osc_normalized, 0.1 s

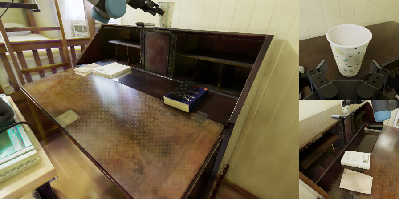R 729 -106 316, 82 -38 -42, -42 -91 0, 85. Camera 70 -665 294, 65 59 -47, 68 -73 2

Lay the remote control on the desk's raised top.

[-0.062, 0.027, 0.048, 0.000, 0.000, 0.000, -0.99]
